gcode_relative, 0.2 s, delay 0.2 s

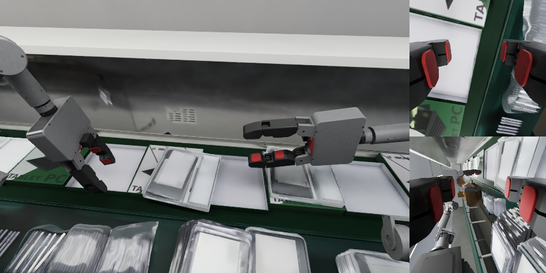R 567 -145 280, 12 96 -26, -3 -26 -97, 106. L 578 368 133, 2 -16 -99, -100 -5 -1, 106. Base. Head 0 42. Camera 135 1 715, 74 0 -67, -1 -100 0

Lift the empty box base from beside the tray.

T2 G91 G1 X1.6 Y26.6 Z-19.3 A0.5 B0.2 C-2.8 S105.6
